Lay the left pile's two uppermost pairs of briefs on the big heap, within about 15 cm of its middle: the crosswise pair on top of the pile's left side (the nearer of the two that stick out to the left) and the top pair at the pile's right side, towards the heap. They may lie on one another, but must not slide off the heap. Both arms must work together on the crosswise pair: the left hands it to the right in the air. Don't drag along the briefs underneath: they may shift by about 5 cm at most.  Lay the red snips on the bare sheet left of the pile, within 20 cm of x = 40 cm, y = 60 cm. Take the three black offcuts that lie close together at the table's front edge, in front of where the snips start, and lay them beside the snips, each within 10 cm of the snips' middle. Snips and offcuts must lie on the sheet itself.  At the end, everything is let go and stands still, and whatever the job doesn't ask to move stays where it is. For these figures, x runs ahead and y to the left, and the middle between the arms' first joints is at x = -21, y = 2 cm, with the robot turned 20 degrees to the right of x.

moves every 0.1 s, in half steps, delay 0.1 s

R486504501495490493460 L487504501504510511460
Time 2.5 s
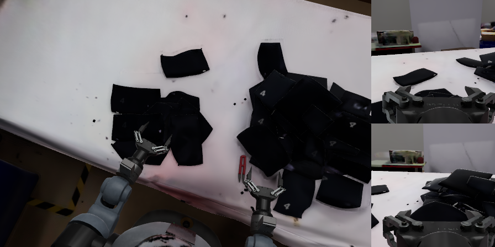C570 R580767305520527594598501479103e540745147 L481764344546524585587503452103e408746197

R469506504491480488460 L475508501507522523460
R461506505490474485460e582484485 L463512504507526529460e402468545
R461504505490474485460e584482491 L465510503509526529461e406462545
R463506504490474485473 L465510503509526529473
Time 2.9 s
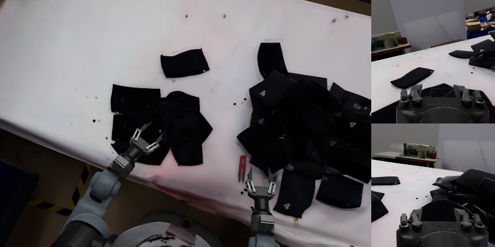C570 R574769305508533594599490495051e550743145 L476765344556529578575521438051e395741203

R461504505490474487485 L465512503507524529485
R463506504488476485500 L465512505509524529500
R461504505490474485500 L467512502508526527500
R459502505490474487500 L463514504507526528500
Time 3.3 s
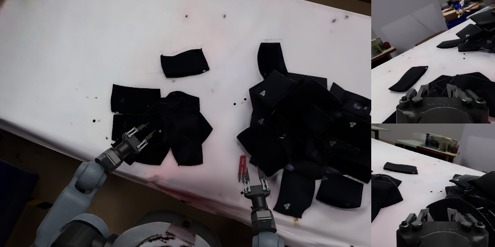C570 R566770306495540592597480514037e563741146 L470767344564536568556539427036e382733212

R463506504490476485500 L463512504509524529500
R461504505490474485500 L463512504509524529500
R463504504490474487500 L465512503507526529500
R465504503490474485500 L464510506509526529500
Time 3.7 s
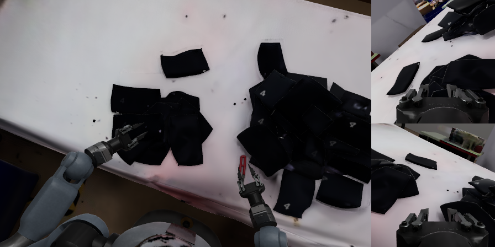C570 R558772307483548586590472533037e575739151 L463769345567546558532552421036e372725220

R462506502490474485500 L463510504508524527500
R463502504490474485500 L463514504507524528500
R463504504490476485500 L463512504507526529500
R464504506490476487500 L463510504509526529500
